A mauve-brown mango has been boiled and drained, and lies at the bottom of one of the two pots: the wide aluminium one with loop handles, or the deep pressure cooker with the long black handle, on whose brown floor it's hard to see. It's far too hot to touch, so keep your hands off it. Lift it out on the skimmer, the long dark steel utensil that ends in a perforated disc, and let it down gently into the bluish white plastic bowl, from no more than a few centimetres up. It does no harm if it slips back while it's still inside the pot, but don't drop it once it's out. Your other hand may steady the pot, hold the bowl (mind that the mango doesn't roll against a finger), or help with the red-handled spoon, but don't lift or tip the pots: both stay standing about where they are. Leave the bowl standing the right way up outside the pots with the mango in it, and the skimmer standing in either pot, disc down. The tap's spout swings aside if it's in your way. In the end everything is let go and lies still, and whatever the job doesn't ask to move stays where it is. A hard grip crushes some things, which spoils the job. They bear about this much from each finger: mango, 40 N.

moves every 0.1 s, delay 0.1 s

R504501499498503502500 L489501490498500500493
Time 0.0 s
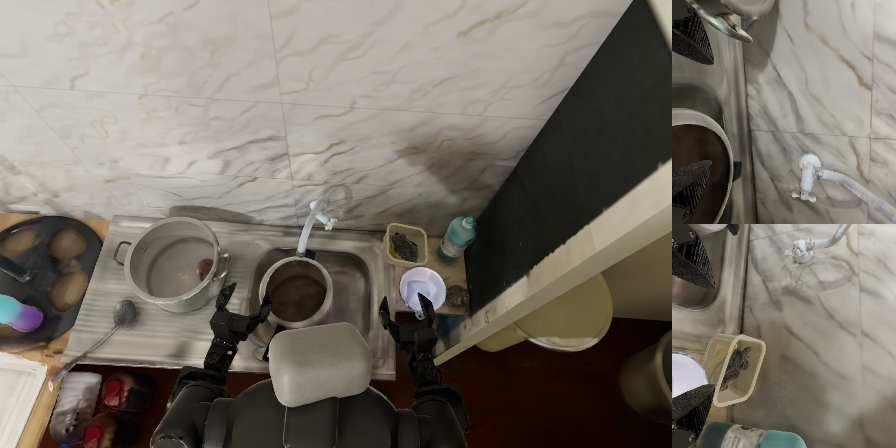C563 R557782343488525596599502512092e571756194 L450785349522528593597499477093e423757202

R508503498496505503500 L478501479497500501493
R506500499497504502500e514496502 L480501483498499502493e476477487
R506500499497504502493e521495503 L480502483497499501489e470474488
R505502498496504503493 L478502478496501502491
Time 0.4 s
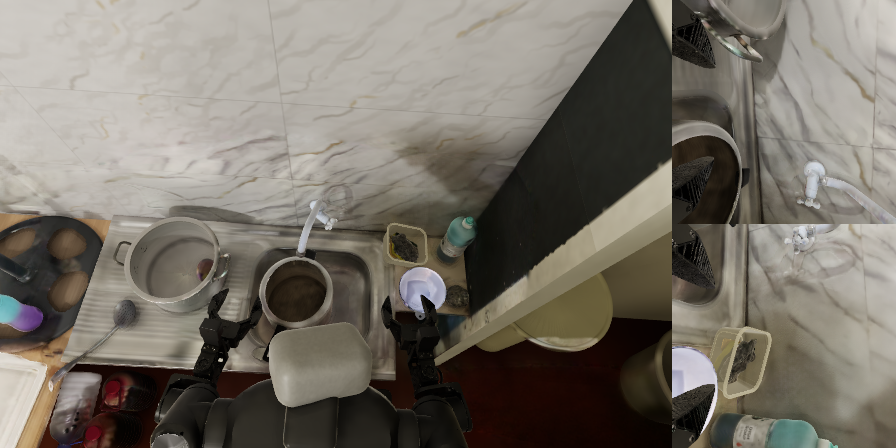C563 R560783342493530595600506505092e573755194 L443785342522531593597498477085e419750197

R507502497496505503494 L471502474496501502494
R505499499498503502500e511497502 L481501484e482473490
R506499499498503502494e515497503 L479502484497499502492e479472492
R507502498496504502495 L476504480496501502492
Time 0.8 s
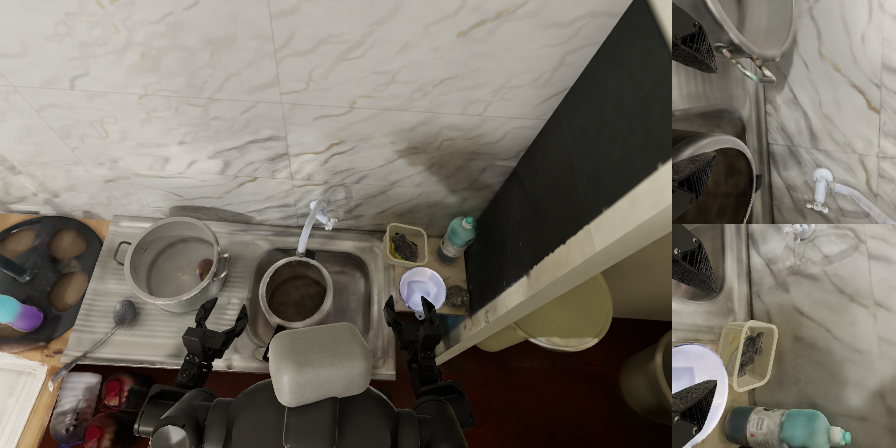C563 R562784341497534594599511499085e576755195 L434785335522534591597499477078e413740192

R508503498495506503500 L470504476495500502493
R506499500498504502500e508500503 L478503485497499502500
R507498500498504502495e512498504 L477503486497500501492e487476496
R508502498496504503495 L473503484497501500492e483472497
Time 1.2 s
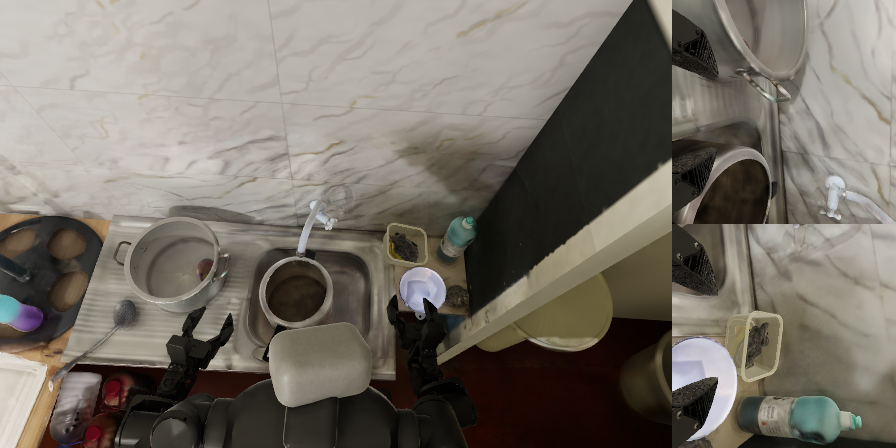C563 R565785340502540592599514492081e577755196 L425786329522538590597498477070e409730189

R509502498495506504500 L466507480495501503493
R507499500498504502500 L478504487497500502500
R506498501498504502494e510500505 L477502490497500501492
R509501499496506503495e512501507 L471503488496501500492e491483501
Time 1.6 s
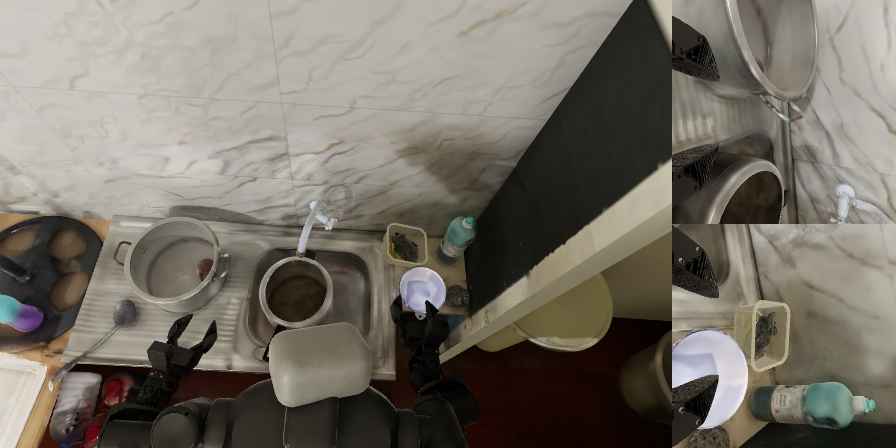C563 R567786339506545589597518484076e578757197 L415787323523543587597499475063e406722188

R510501499495506503500 L462505485495501502494e489481501
R506500500498503502500 L476504490497501502500
R507498501498504502494 L475503493497501501491
R509502498496506503494e507503508 L471504492496502500492
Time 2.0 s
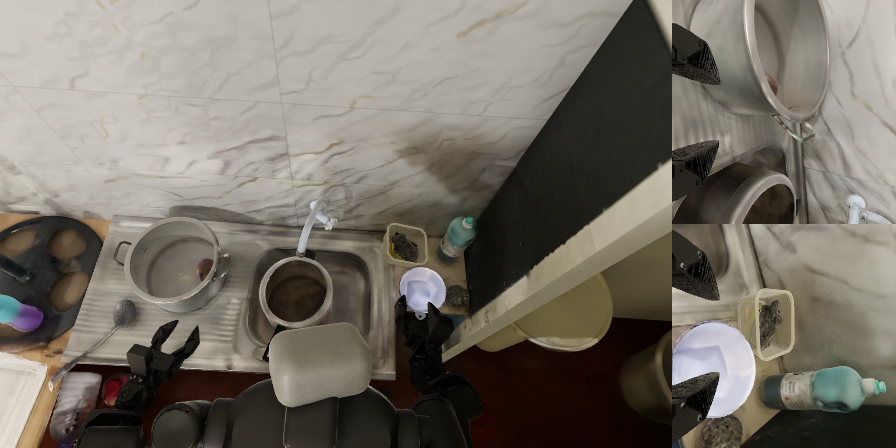C563 R570788338510551586595521477072e580758200 L405788319524547585596498474056e403717188

R511500500496507504495e509504510 L461506490496501502493
R507501500497504502500 L475503493497500502500
R508502500497504502494 L475503494497500501491
R509504499495506503495 L471504493497502500492
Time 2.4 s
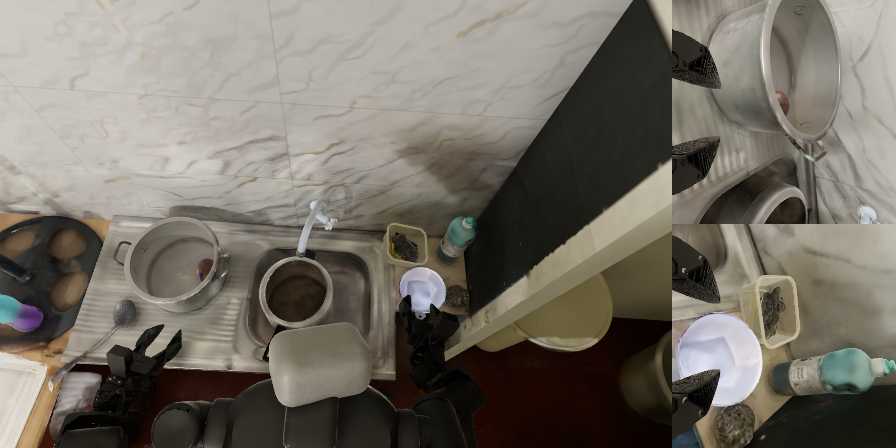C563 R573788337513556582592524469066e582759203 L393790316525551582596498473048e400715190

R512504500495507504500e506506513 L462506490496502501494
R508501502498504503500e511501508 L475503494497501501500
R509503501497504502494 L475502495497500501491
R509505500495506503494 L471504493496501501492
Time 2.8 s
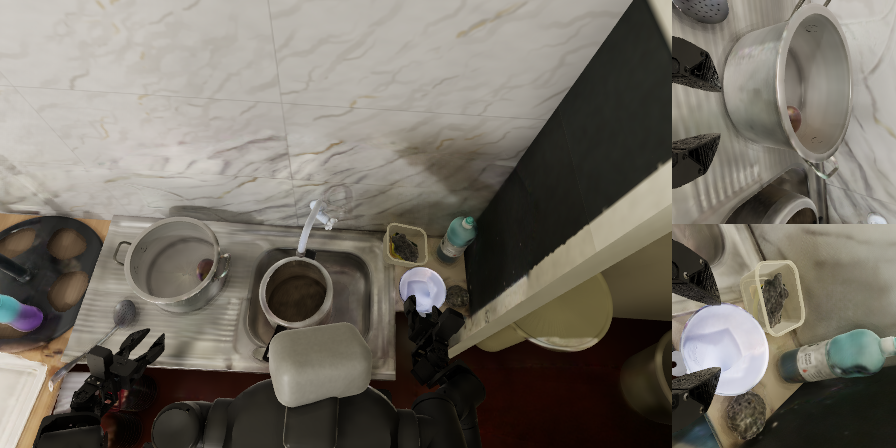C563 R576790337516562577588526461062e583761206 L382792313526555579596497471041e396714193

R511504501495507503495 L462506491496501501493
R507502501497504502500 L476504495
R507503501497504503494e507502508 L475505496498501501492
R509506500496506504495e507502510 L472507496497502500492
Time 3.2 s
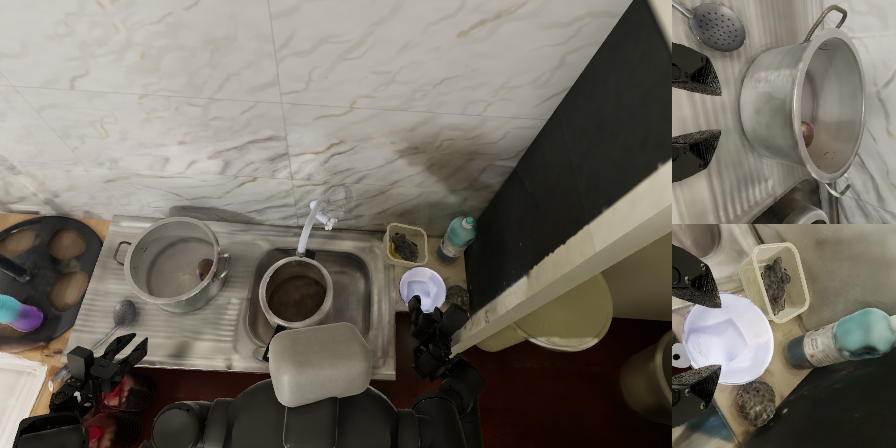C563 R579792336519567572584528453057e583764210 L371794311527559576595496469033e392714196

R511506501495506503500 L462509494496501501494
R507503501497504502500 L476504497
R507502503497504502494 L476506498499501501500
R508505501496505503495 L472509497498502500500
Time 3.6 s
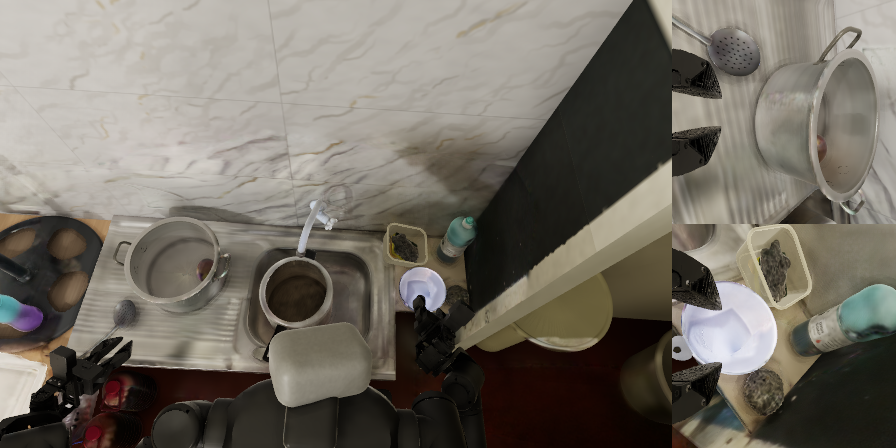C563 R582794336521572566579528445052e585765214 L360797309528562574594496467028e387716200

R510505502496506504500 L464513495497501501500
R507503501497504502500 L477508498
R507503502497504502495 L478509498498501500500
R508505501496505503495 L473513498498502500500
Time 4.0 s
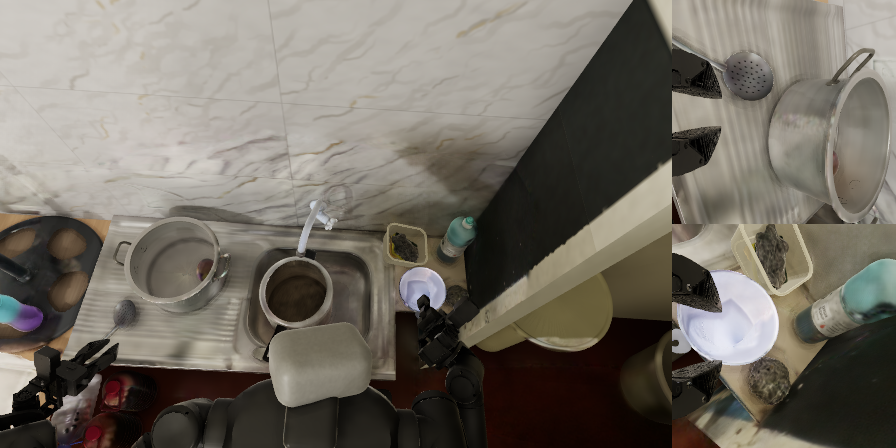C563 R584796336522576561574528439048e585767218 L350800307529564571594495466028e383718206

R509506502496506504500 L465516498497501500500
R506503502498504502500 L478510499
R506503502498504502495e508498506 L480508499499501501500
R506504501497504502495e510498507 L480510498499502501500
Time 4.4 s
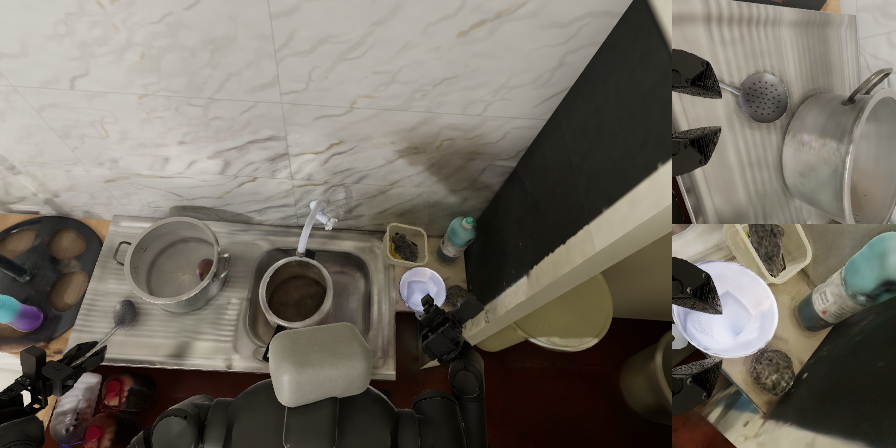C563 R587797336522580556568528433044e586768221 L339805307530566569593495464028e378722214

R505504500497503501500 L478511498
R503503501498502502500 L482509500498500500500
R503503501498502502500 L486507500
R504502501 L491504500
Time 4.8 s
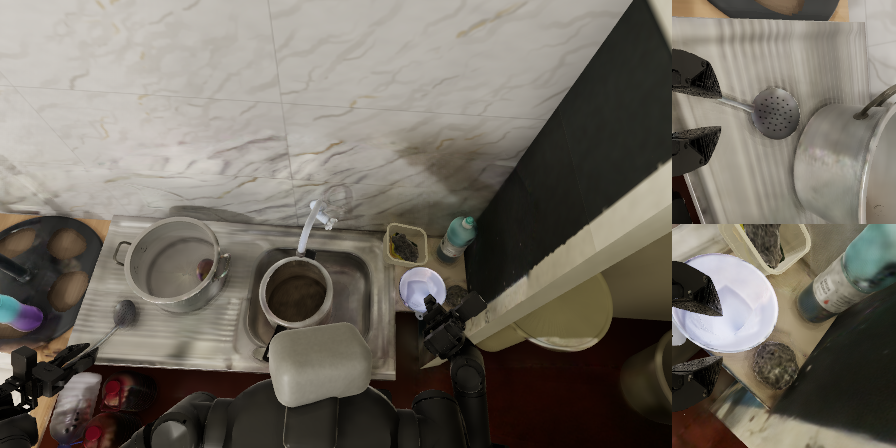C563 R588799336522582552565527430041e588767223 L332808306530567567593494464028e376725220

R504501501499502501500e511495503 L493504499
R504502500498503501500e513494504 L493504500499501500500
R504504499497502501500 L493504500
R502504500498502502500 L493503501
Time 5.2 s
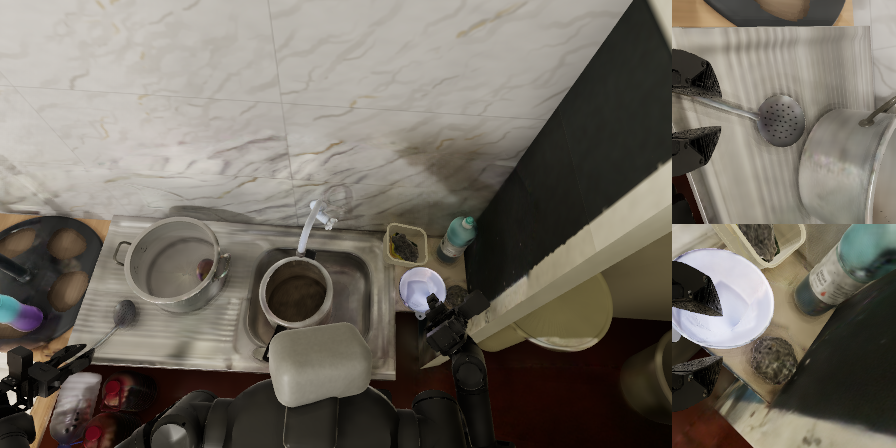C563 R590800336522584550563527427041e591766224 L329810306530568567593494464028e375726223

R504502501498502501500 L493504500
R504502501498502501500e511494504 L494503500
R502501501e511494502 L496502500
hold
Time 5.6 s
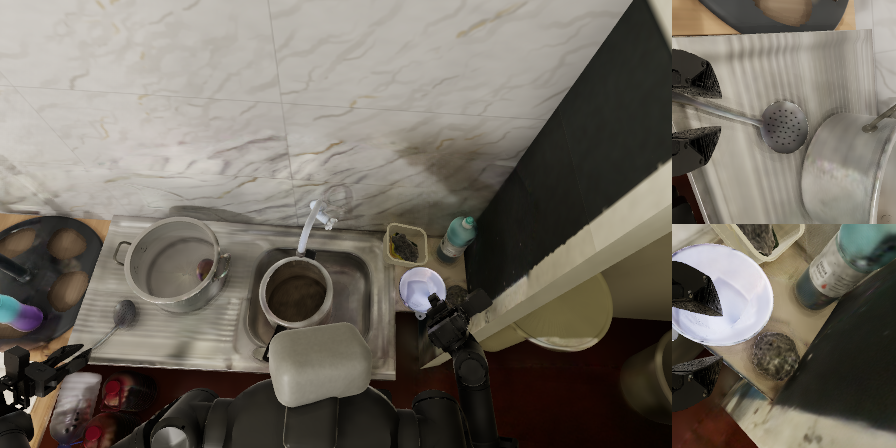C563 R591800337522585548560526425041e593766226 L326811306530568567593494464028e374728226

R499502499
hold
hold
R500506501 L503507504499502500500
R501511502 L504515507499503500500
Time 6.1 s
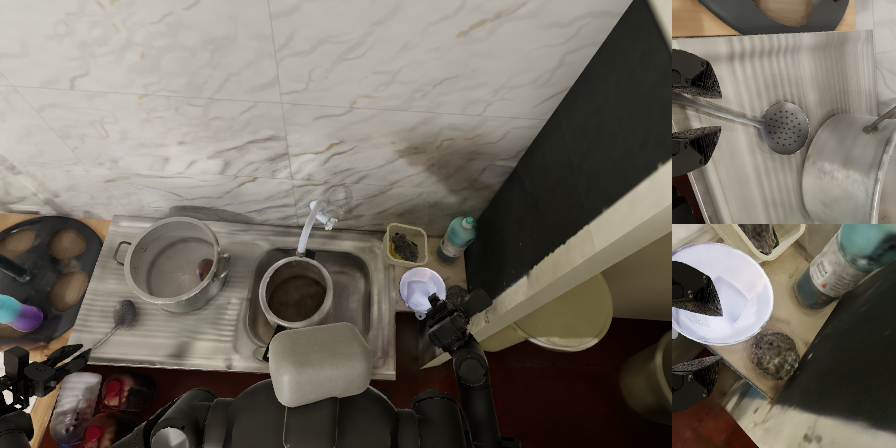C563 R591801337522585548561526425041e594765225 L327812306531568566593494463028e374729228

R501517502 L505519510500503500500
R500519502e503497498 L504519509500503500500
R499514500e506496498 L503512506
R501511500 L501509504
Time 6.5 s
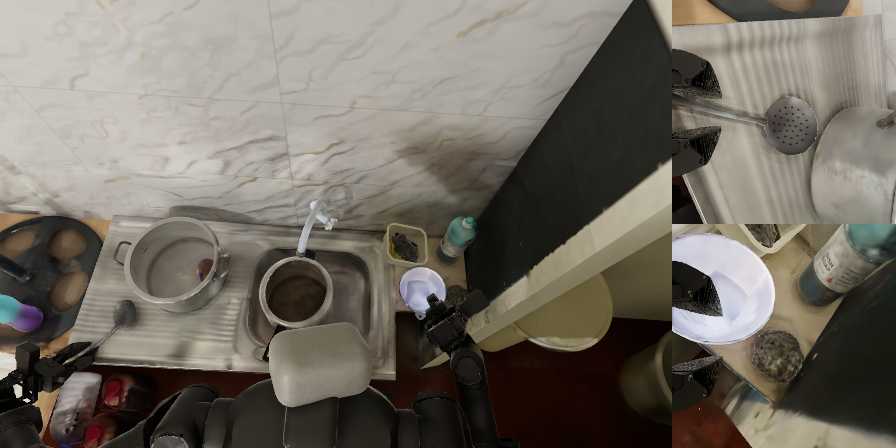C563 R591807338522585548560526425041e594765225 L328818309534569564591494459028e374733233

R501511502 L501508502500501500500
R501511502 L501508502
R501509502 L500506503500501500500
R501505502 L501504502
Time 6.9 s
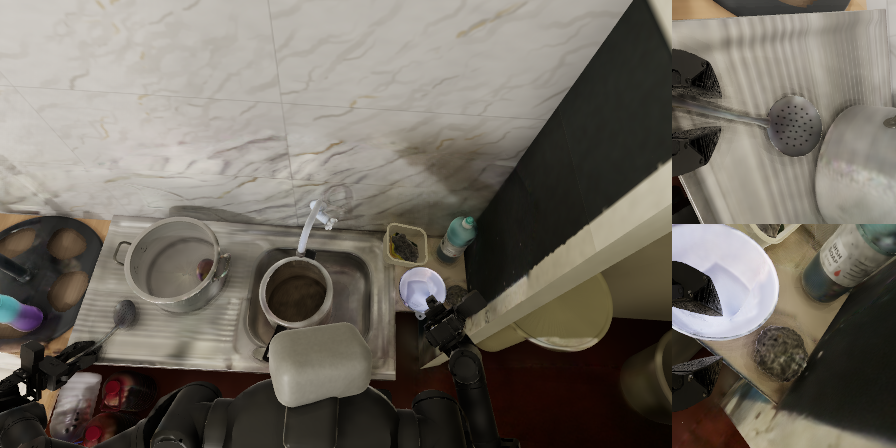C563 R592811338522585547561526425041e595764225 L329821310535569564590494458028e374736236

R500505501 L500503501
R500506502e504497501 L500504500
R500507502e505497502 L500505499
R501506501 L501506498
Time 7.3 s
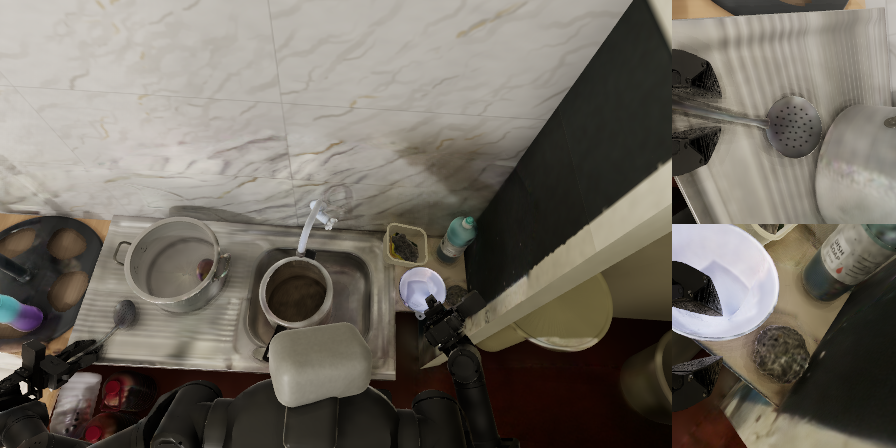C563 R592813339522585548560526425041e595764225 L329821311535568565590495457027e374737238

R500504500500500500460 L501506497499500499473
R501501501500500500460 L501506496499500499474
R500500500500500500469 L502505496499500499481
R500500500500500500489 L503505495498500500493
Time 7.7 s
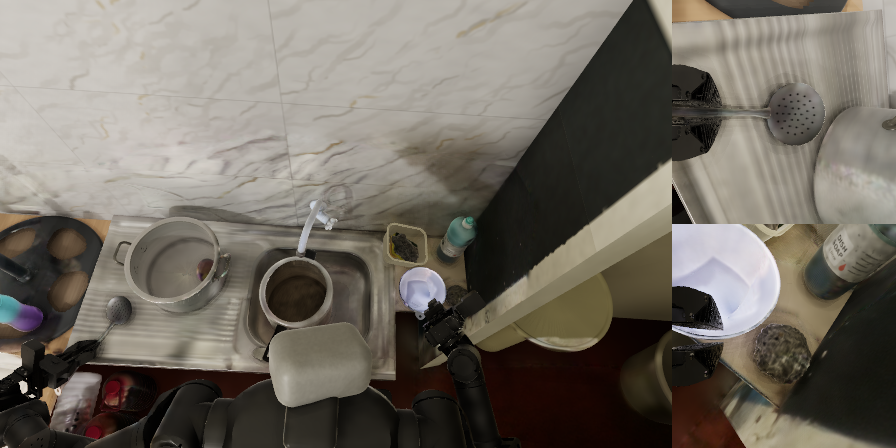C563 R592814339522585547560526425005e596764225 L328821312535567565590495457009e374738240

R500500500500500500495 L503505495498500500493
R500500500500500500495 L503505495498500499493
R500499501500500500495 L502505495
L502505495
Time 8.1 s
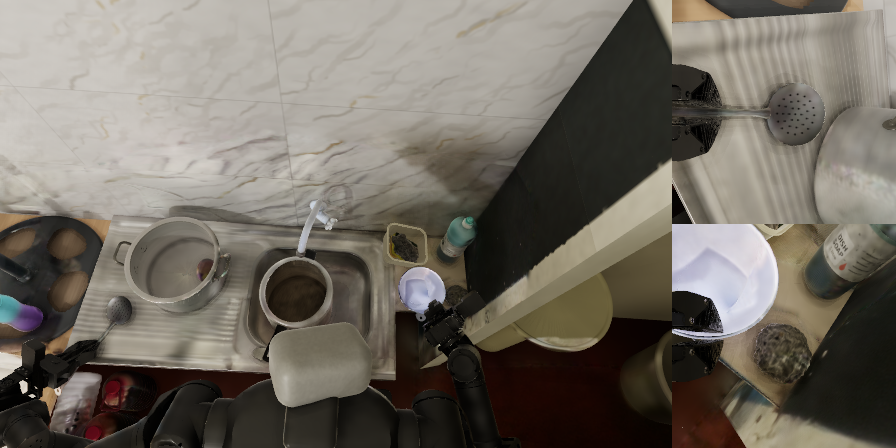C563 R592814339522585547560526425005e596764225 L328821312535568565590495458009e374738239

L502505495
L502505495
L502505495
L502505495
L502505495
L502505495
L502505495
L502505495
L502505495
R498493497500499500495 L502495495
R496486495500497499495 L502485495
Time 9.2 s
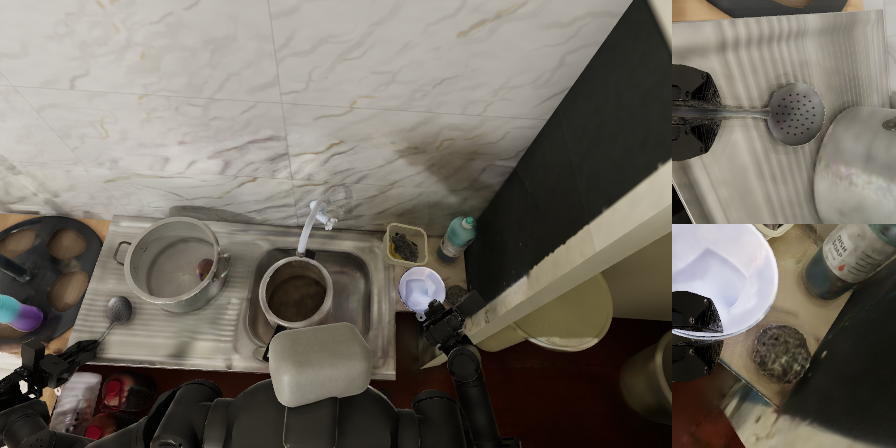C563 R592814339521586547561526425005e596763225 L329821311535568564590494458009e374736237

R492485492500494499495 L501471498499501501493
R489490488499492499495 L501463503
R488493487499492499495 L501462504500502501493
R487494486499492499495 L501463504500503501493
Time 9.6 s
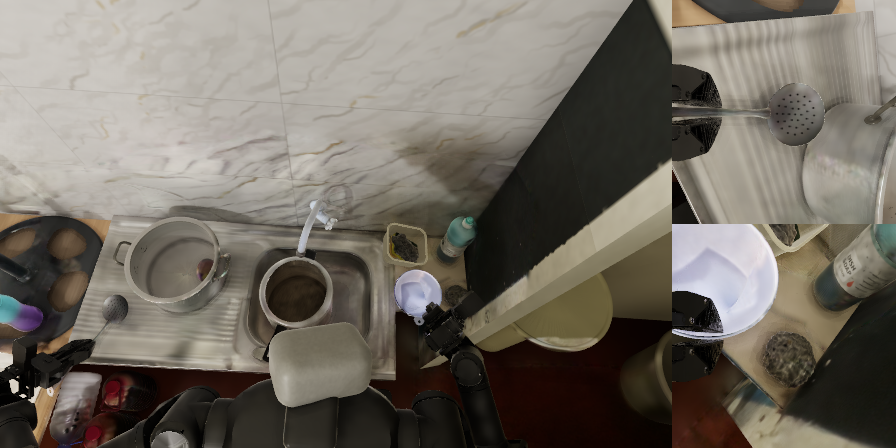C563 R588809335518586548568524431005e599760223 L329809311535569563590494457009e372727230

R485495485499491499495e513484490 L500462504500503502493
R484496485499490498495e515482489 L501460505500503502493
R490498490500493499495 L501473503
R488500489500493499495 L501474505499503502493
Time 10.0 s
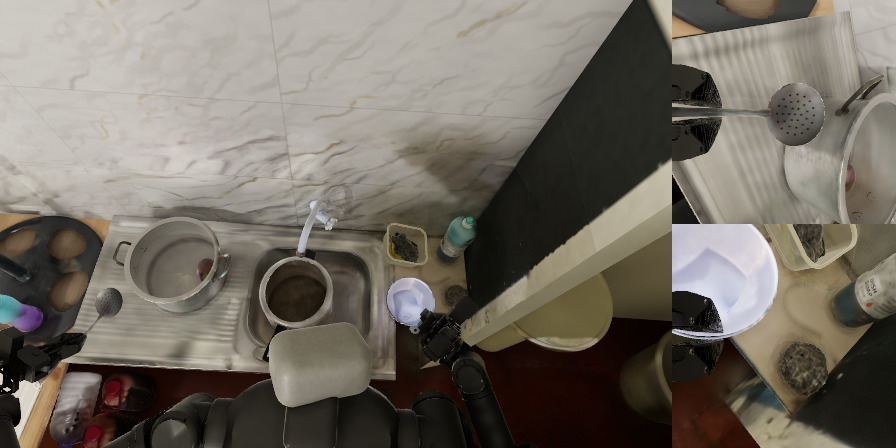C563 R582808330513586549576523439005e603755219 L329796313536570561588495453009e371719227

R487499486499491499495 L502470506498504503493
R483498483499490499495 L502461511498505504493
R490498489500494499495 L502474508499504503493
R487499488499492499495 L504477514498507505493
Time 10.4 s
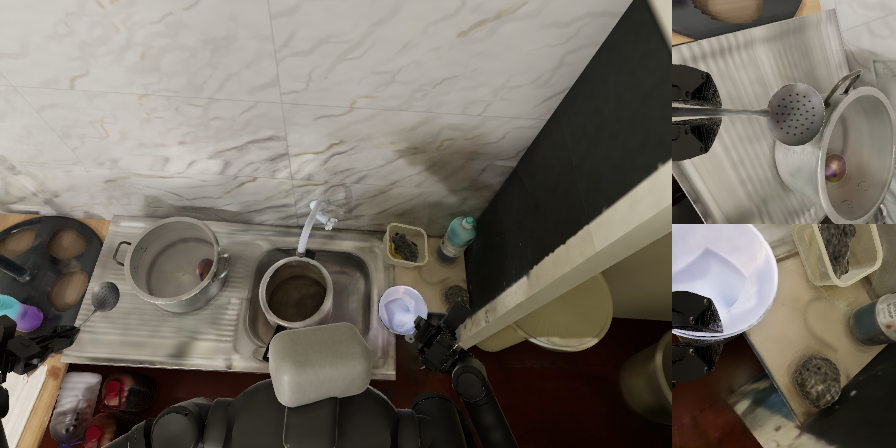C563 R576808325509587549583521448005e605751216 L330785315536574557586497449009e370713226

R484499485499489498495e510486495 L506476518495510507493
R484499484499490499495 L508473523497511506493
R482499481499488499495 L509478525496512507493
R478498478499486498495 L510482527494513509493
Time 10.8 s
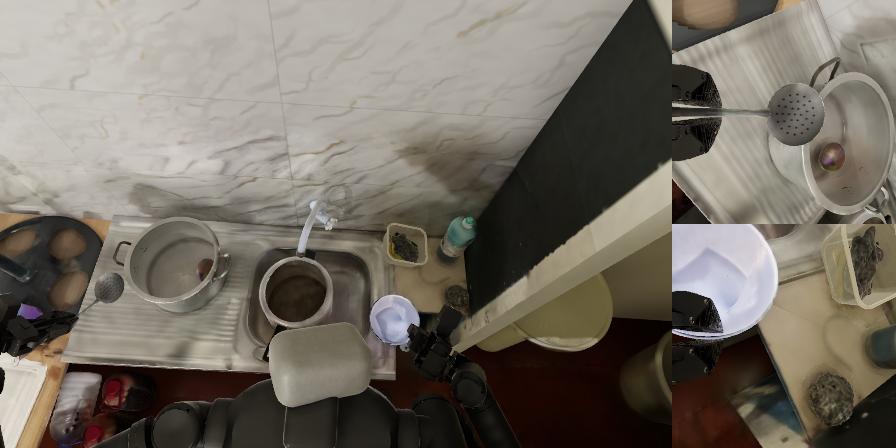C563 R570807319503587549590519461005e608747214 L332777321536581546578501437009e369708231

R485498484499491498495 L510486523497510506493
R484499485499491499495 L511489524497510506493
R479499480498487499495 L510491525494512508493
R483499484499490499495 L512490525497510505493
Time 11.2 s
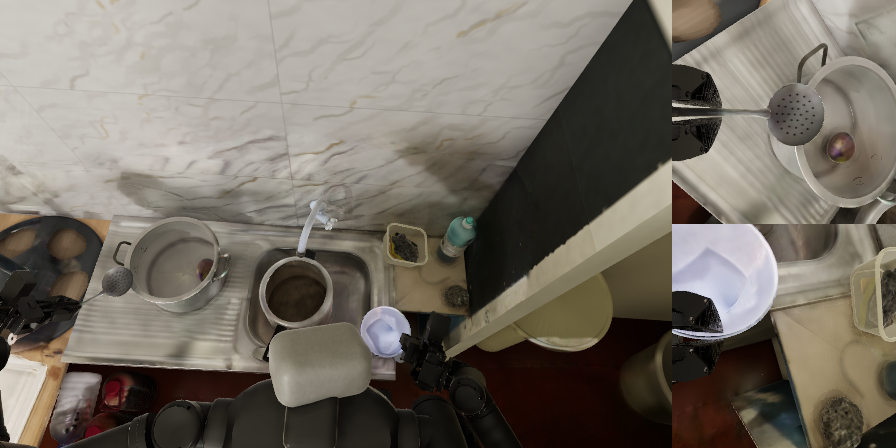C563 R562807312497588547596516476005e610743213 L336773331534588534566504425009e367706239

R486500487499492499495 L513491525497509505493
R483502484499490499495 L511492525495511507493
R484502486499491500495 L514491527497511506493
R488504489499494500495 L514491526497510506493
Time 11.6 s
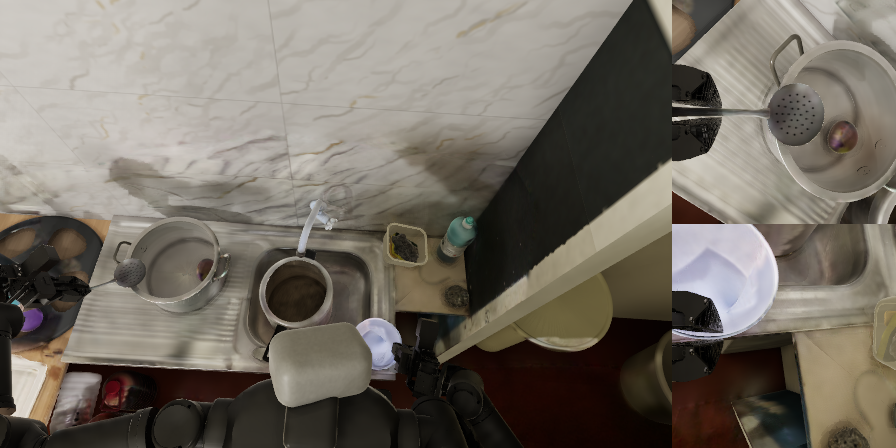C563 R557807306493589545598514487005e611741212 L342770340531592525555505416009e365705250

R490505491500495499495 L514491526495510507493
R490505491499496500495 L517491528496510505493
R493505494499497500495 L515492524497509505493
R496505497 L512494521497508505493
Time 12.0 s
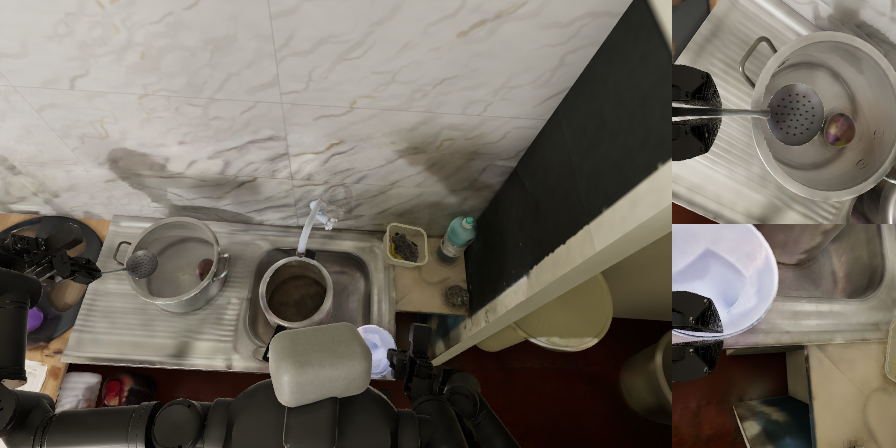C563 R554809304492589544599513492005e611741212 L347767348525596515543503410009e366704260

R497505498e494504495 L514493522498508504493
R497504498e494504495 L511494518498506504493
R497503498 L507495512499504503493
R498503498 L506496510499503502493
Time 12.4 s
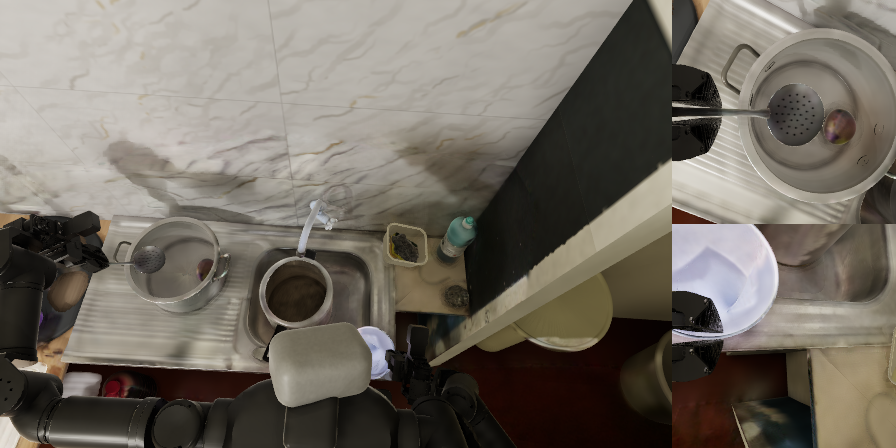C563 R553810304492589545599513493005e610742212 L351766355521597510535502406009e367704268

R499504498 L505497508499503501493
R499504498 L506497509499503501493
R499504498 L504497507
R499504497 L504497507500502502493
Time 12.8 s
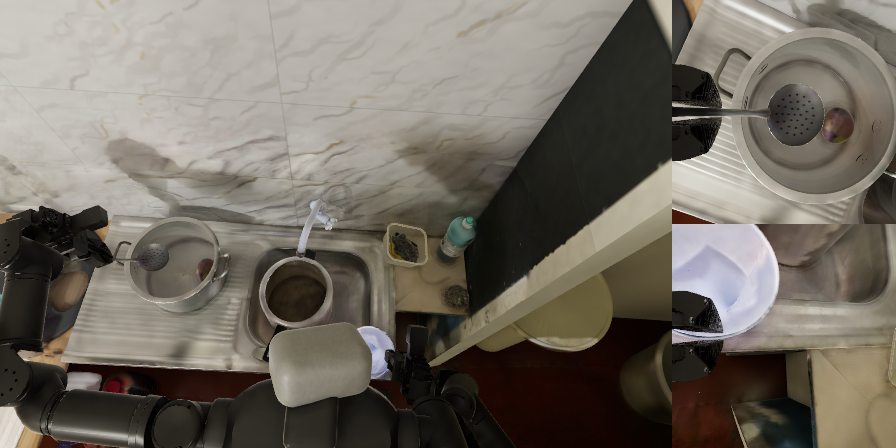C563 R553811304492589545599513493005e610742212 L353765358519598507531501405009e368704271

R499504497 L504497507500502502493
R500504497 L505497507499503501493
R500504497 L504498505
R500503497 L501498502
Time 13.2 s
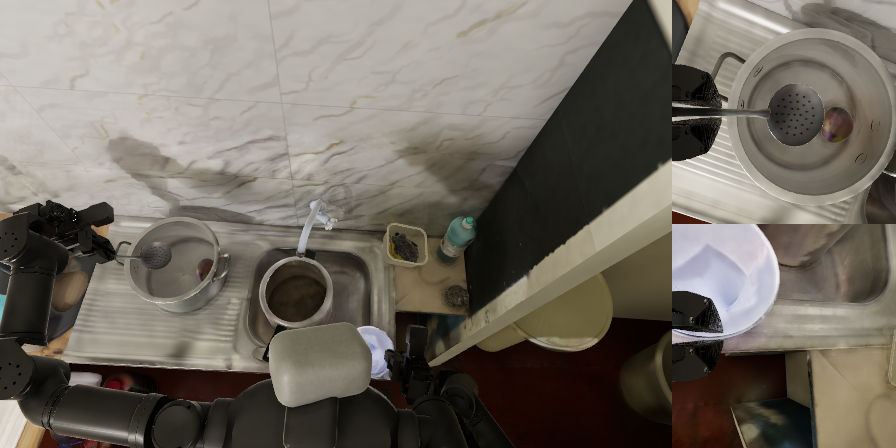C563 R553811304491589545599513493005e610743212 L355765360517598505528500404009e368704273

R500503497
R500503497
R500503497
R500503497
R499503497
R499503497
R500503497
R500503497
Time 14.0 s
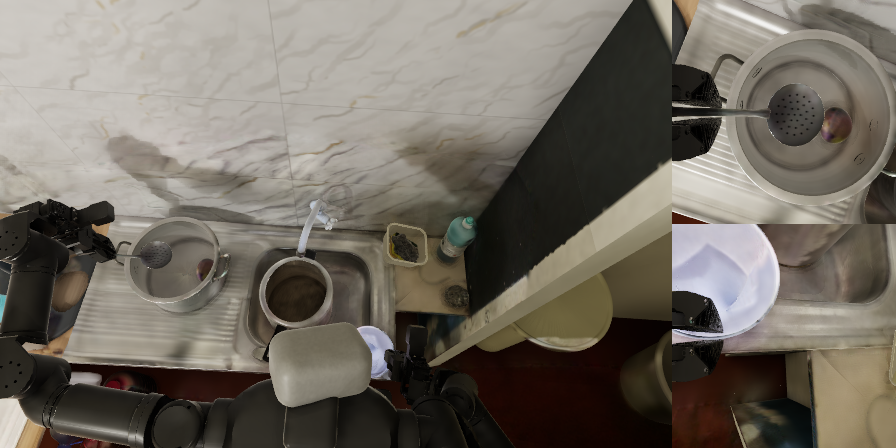C563 R553812304491589545599513493005e610743212 L355764360518598506528500404009e368704274

R500503497
R500502497499499500514 L503511501500499501493
R500501497499499500514 L506521501
R500501498499500501528 L510533499499501502493
R500500500500500500521 L510537499
R501500500501500500514 L510535499499500502493
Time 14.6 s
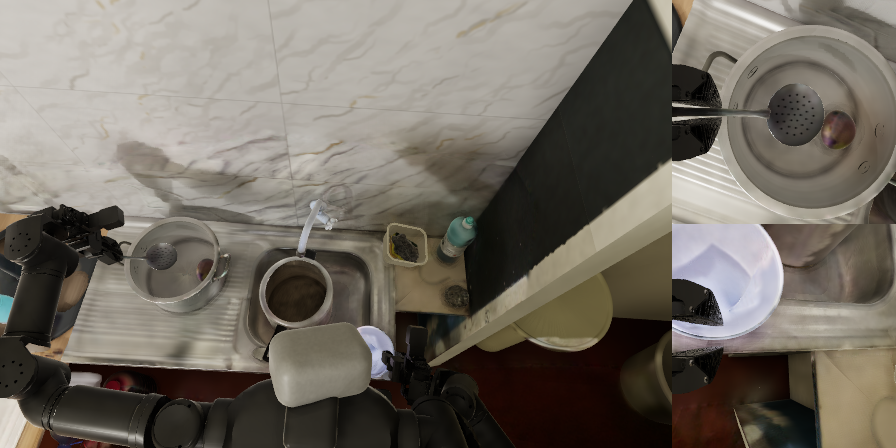C563 R553812303491589544599513494030e610742211 L358774361515599507528502404009e368705273

R501495500501500500506 L510535499499500503493
R500490499 L512536499
R500489500 L511533498499500502493
R502488500 L511532498499500504493
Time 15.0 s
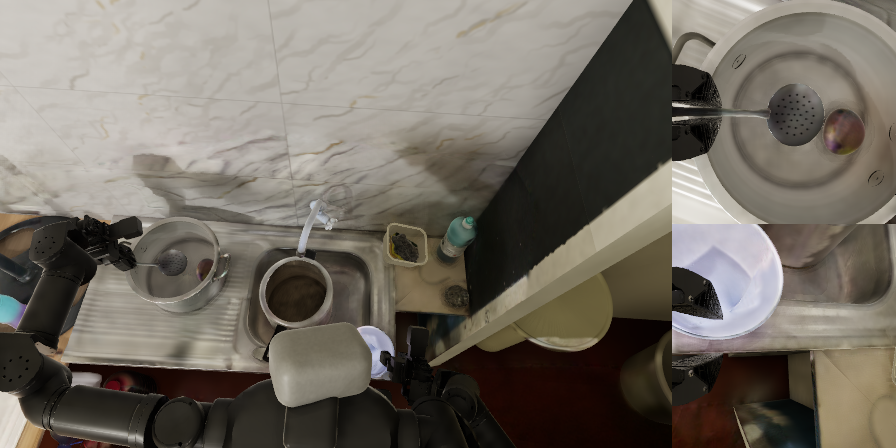C563 R553810302491589544599514494034e610741211 L361787361511599507530504405009e368707273

R504485500 L514534499499501505493
R506483501501501499500 L515533498499501501493
R508482501502501499500 L514528498500501496493
R509482502503501499500 L510520498502501490493
